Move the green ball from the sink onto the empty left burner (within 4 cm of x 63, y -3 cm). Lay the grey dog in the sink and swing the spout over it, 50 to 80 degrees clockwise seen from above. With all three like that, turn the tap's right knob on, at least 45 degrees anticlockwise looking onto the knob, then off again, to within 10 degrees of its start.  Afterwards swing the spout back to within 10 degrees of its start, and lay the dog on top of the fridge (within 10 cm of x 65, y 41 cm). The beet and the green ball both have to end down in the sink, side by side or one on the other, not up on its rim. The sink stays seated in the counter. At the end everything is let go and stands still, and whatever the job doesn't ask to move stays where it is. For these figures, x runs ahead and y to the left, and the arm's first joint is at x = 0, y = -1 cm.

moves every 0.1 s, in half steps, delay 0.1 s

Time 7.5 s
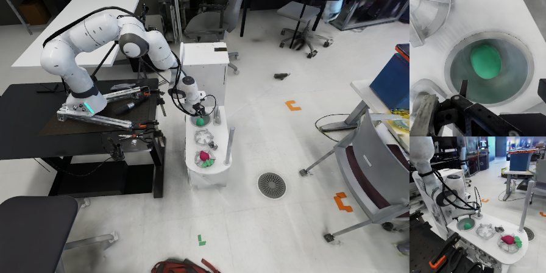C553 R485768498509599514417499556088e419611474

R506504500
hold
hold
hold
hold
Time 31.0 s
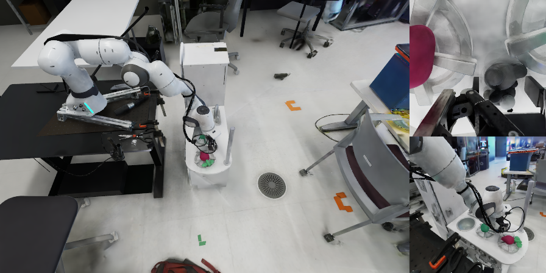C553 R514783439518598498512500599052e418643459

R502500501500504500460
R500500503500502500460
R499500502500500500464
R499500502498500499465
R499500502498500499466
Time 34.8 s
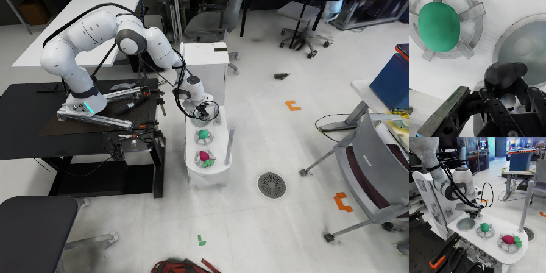C553 R497760486515598509447500585034e419608473

R481494565498468499490
R485512561498468499490
R486532559498466499490
R486550562500460497490
R494544547501468498490
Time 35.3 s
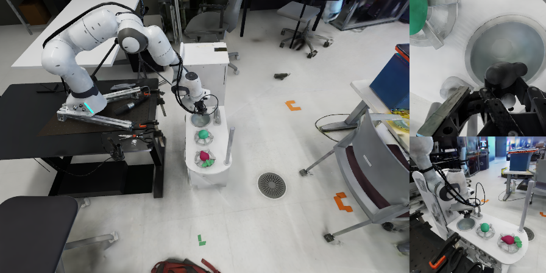C553 R491763498512599511433500574034e419610476

R506562536501468496490
R516574527501466496490
R522590524501462496490
R523574519503470497490
R524578515504470498490
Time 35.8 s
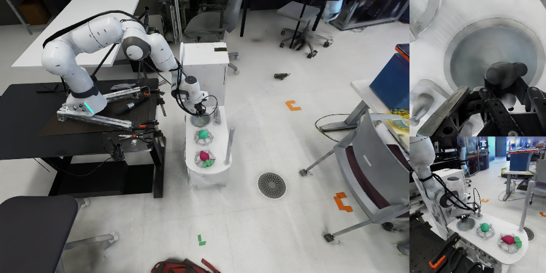C553 R488775503510599512421500562034e419620477

R525574511504472498490
R526572509504472498490
R526566506504474498490
R525548508504480498490
R525540508506486500490
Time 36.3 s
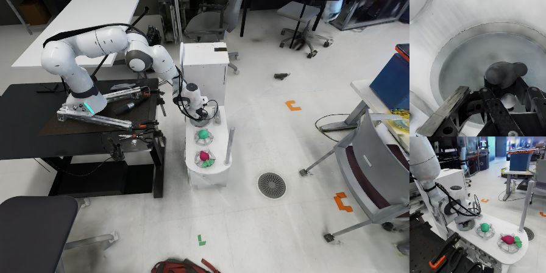C553 R488787503509599513414501551034e419632476

R525532508504490501490
R523528507504490501490
R522526505503492500490
R519524506503492500490
R519524506503492500490
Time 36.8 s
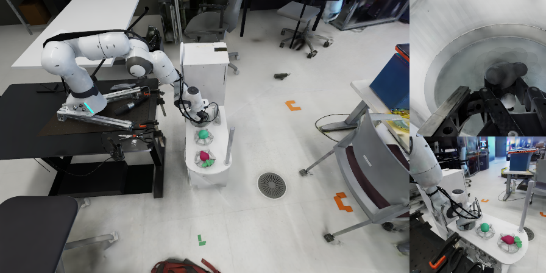C553 R489792503508599513413501550034e418639476

R518524507503492500490
R518522507503492500490
R516516506503492500490
R516510506503494500490
R516504506503494500490
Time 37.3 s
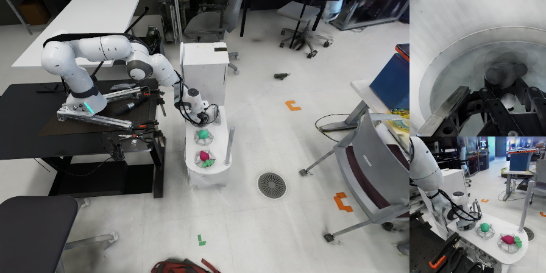C553 R489795503508599514413501550034e417642475

R516502506503494500490
R516500506503494500520
R515500505503492500520
R511502502503494500520
R508502499502496501513
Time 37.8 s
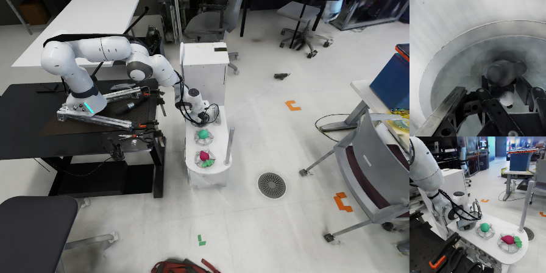C553 R491795504508599514412501548049e416644475

R504502498
hold
hold
R497500503
hold
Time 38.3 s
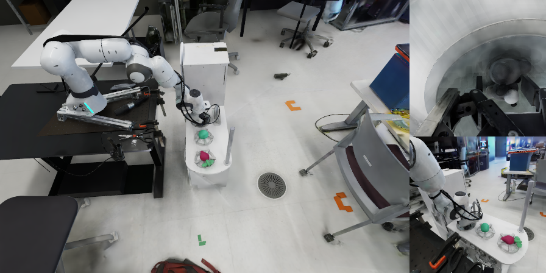C553 R491796504508599515412500547054e417644474

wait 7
R497464495501500498500
R493428489503502497500
R489380482512508492482
R481342476522514487482
R481322460527518484486
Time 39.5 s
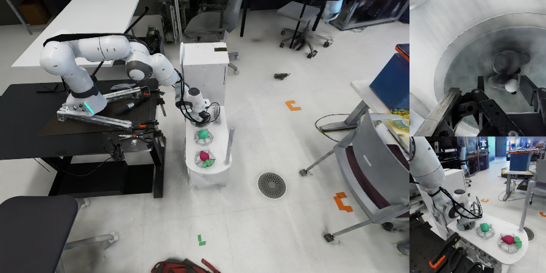C553 R494787504514597519413502550041e418636469

R472360463521512491495
R471362454520512488500
R486392449519512487500
R504414440520512486500
R519434429519512487500
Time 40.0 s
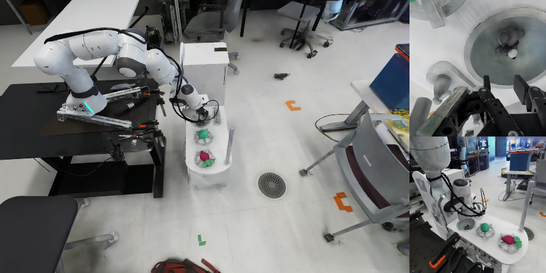C553 R495766496523593530419502558036e421620452

R518454442515510489500
R531470448515510489500
R546484458516510487500
R562494458519512484500
R551502468515510486500
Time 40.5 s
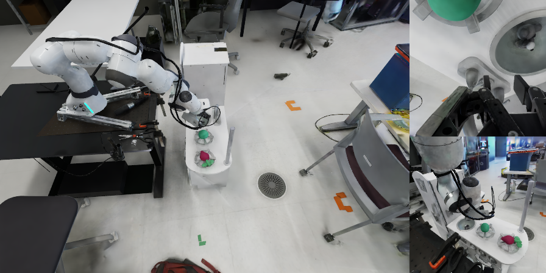C553 R502759484531588537423501563036e417619435

R562512490515510489500
R574518516515510489500
R564516526511508491500
R559516535506504492500
R550518537504502495500
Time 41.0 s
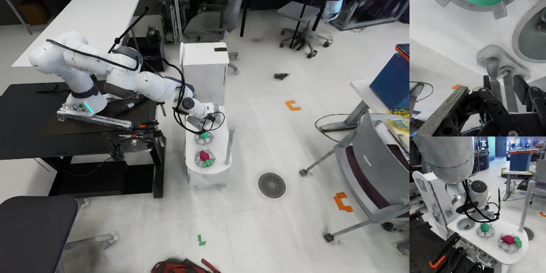C553 R513760483539582542427499568036e415629430

R520514538
R493510539
R459506541
R440502543
R447498534
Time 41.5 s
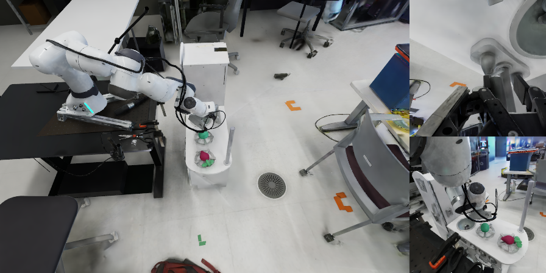C553 R512762489539581544426499567036e416633433

R449494538
R458488537
R462486538
R469484534
R475484529
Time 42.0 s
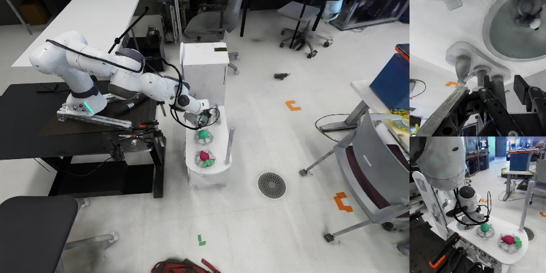C553 R504764498539580544426500567036e416633434

R482484524
R486484520497506500500
R486484517497506500500
R487484515496506502500
R487486512496506502500
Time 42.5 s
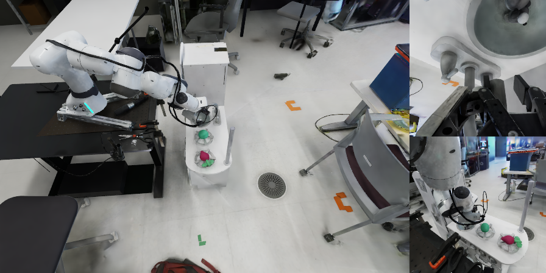C553 R502763503540580545425500566036e417633436

R488486511496506502500
R488486505496506502500
R489488498496506502500
R491488492496508502500
R492488491497508503500
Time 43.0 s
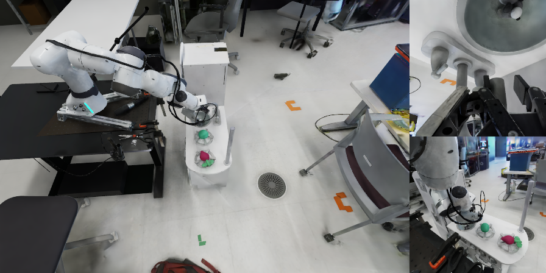C553 R501763506540580545425500566036e417633438

R493488489497508503500
R493488489496506502500
R494490492496504502500
R494492495
R496494499
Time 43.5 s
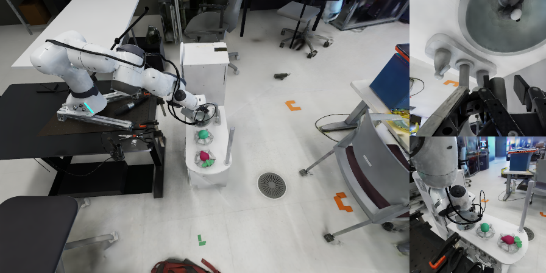C553 R500762505540581543427500568036e418631438

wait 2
R500504500
R500506500
R502504501
R503504503
R503504503
R503504503
R503504503
R503504503
R503504503
R503502503
R503502503
R503502503
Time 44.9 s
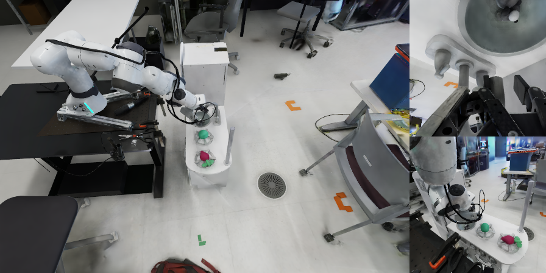C553 R500761504540581542427500568036e418629439

R503500503
R503500503
hold
hold
hold
hold
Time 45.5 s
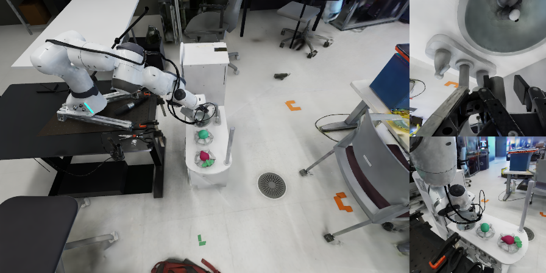C553 R500762504540581543427500569036e417630438

hold
R484500476
R471500451
R469498431506510508500
R470494422513520516500
R489486430517528523500
R504480446523534528500
R521478463527538533490
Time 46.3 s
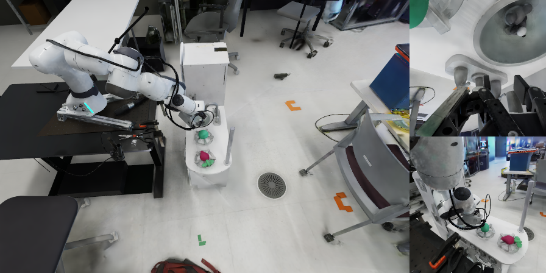C553 R499763491540581543436491577036e415629430

R536478473525540535490
R547482482524542536493
R553488487524542536500
R552502500524542536500
R552514510524542536500
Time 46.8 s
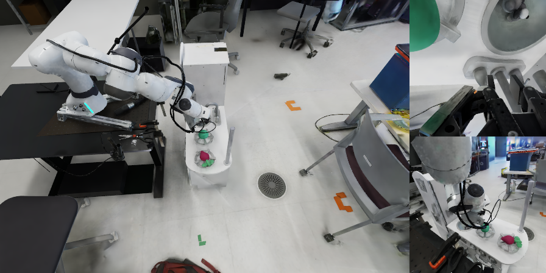C553 R507761487535581547462466586026e415629430

R543528518523540535500
R533538523520538533500
R526540522516532527500
R518538518510522519500
R517532514505514512500
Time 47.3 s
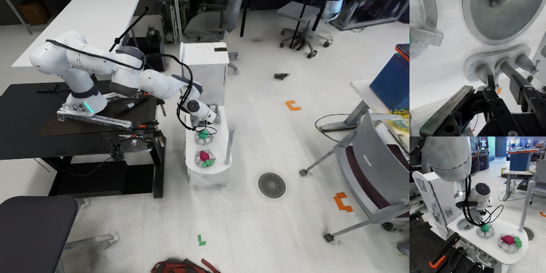C553 R513765490531581550486452586026e417633437

R514526512503510508500
R512522510502506507500
R511520509502506507500
R511520509502504507500
R508518509500504506500
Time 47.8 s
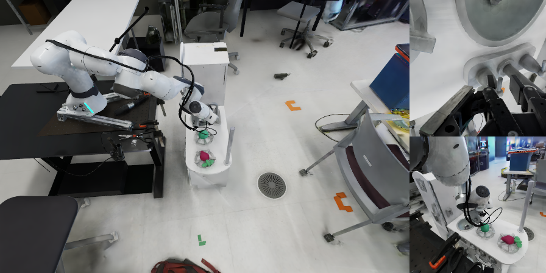C553 R515768492531580550489450586026e417637441

R506512505500504506500
R502508504500504506500
R502506501500504506500
R500504500500504506500e506494521
R500504500500504506484e506492518
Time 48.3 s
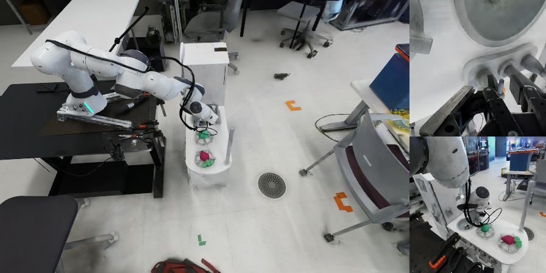C553 R516770493532580550489450586026e417639442

R499500502499500504484
R500496503499498502488
R498494499
R498494496
R497496495
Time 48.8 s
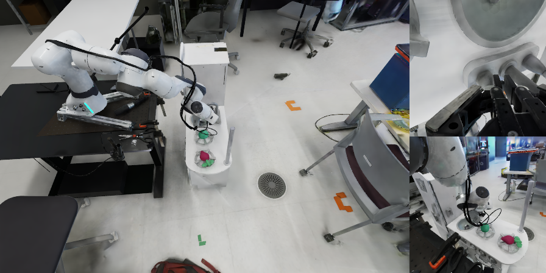C553 R516771494531581550492450586011e418639445

R495496496
R494498500
R494500500
R493500502
R494500500
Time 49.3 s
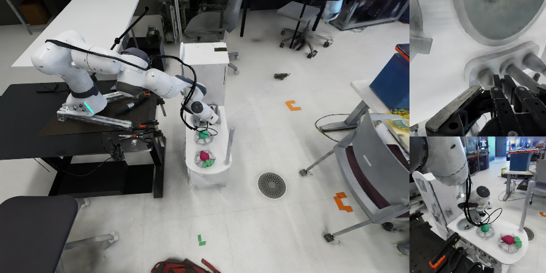C553 R516770493530581550491450586011e418638445

R496498502
R498498499
hold
hold
hold
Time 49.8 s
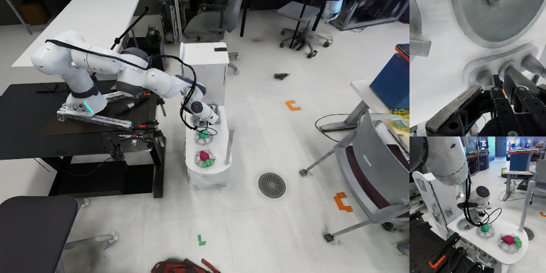C553 R515770493530581550491450586011e418638445

hold
hold
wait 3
R501500498497488492500
R504500495492476485500
R504500493488468480500
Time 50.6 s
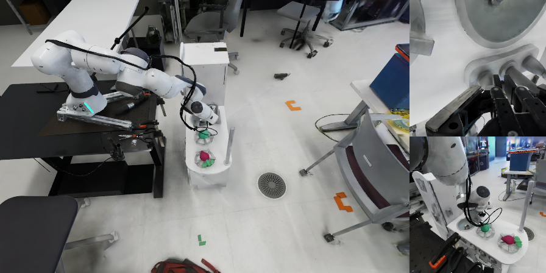C553 R515770493530581550486452587011e418638444

R505500491487462476500
R504500493485460474500
R504502493485458474500
R505506494485458474500
R507508495485458474500
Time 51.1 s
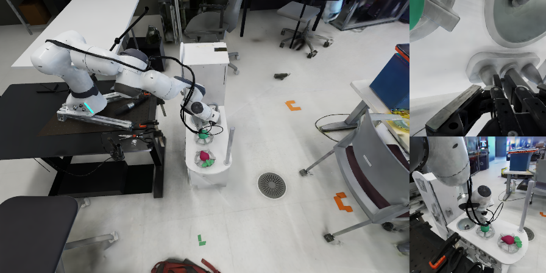C553 R516769491530582549458465584011e417638442

R507508495487458473500
R508510497488458474500
R508512497488458474500e494522498
R508512497488458474500e494522500
R510512498487458476500
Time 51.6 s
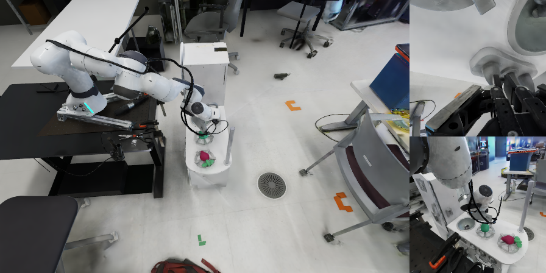C553 R516769489530582549432482572011e416639440

R513512498487460476500
R515512497487460476500
R517512496487458476500
R517514496488458474500
R517514496488458474500
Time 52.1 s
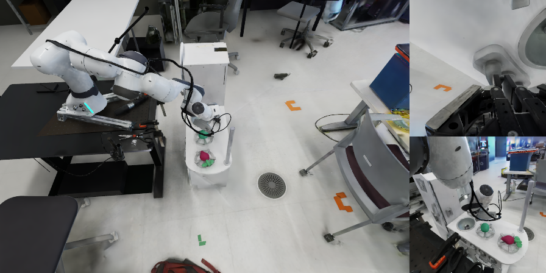C553 R517768489530582549415500552011e416639439

R514516496493472481500
R513516498496484489500
R511516499498492493500e497526510
R510516501500494497500
R510514501
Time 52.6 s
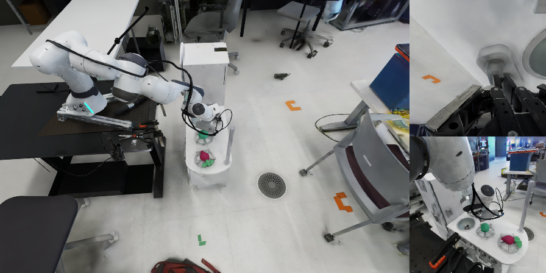C553 R518768488530581550409508542011e415641438

R510514501
R511512499
R513510500
R511504499
R508500499
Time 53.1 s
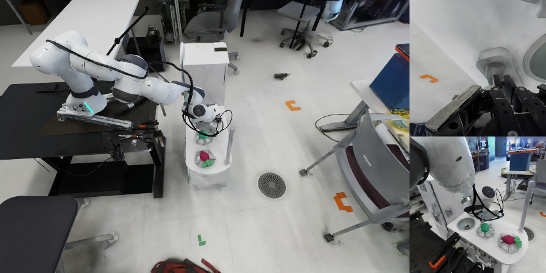C553 R518771489530581551409508540011e415643439

R506498500
R501496498
hold
hold
hold
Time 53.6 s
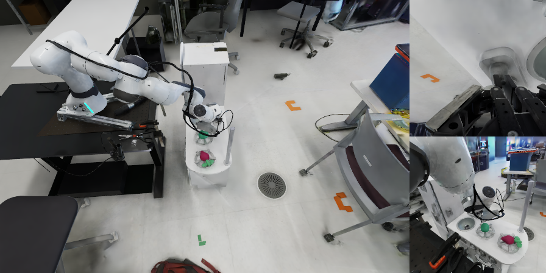C553 R519771489530581551409508540011e415644440

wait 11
R500496497
hold
hold
hold
hold
